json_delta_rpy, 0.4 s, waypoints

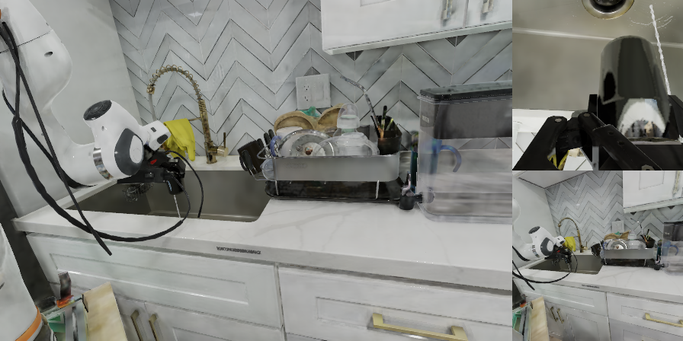R 411 358 53, 50 47 -73, -67 74 1, 68. Camera 181 -490 323, 52 78 -33, 80 -59 -12

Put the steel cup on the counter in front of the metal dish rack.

{"arm": {"position": {"x": 16.5, "y": -180.1, "z": 51.8}, "rotation": {"roll": -1.2, "pitch": 0.6, "yaw": -19.8}, "grip": 0.32}}
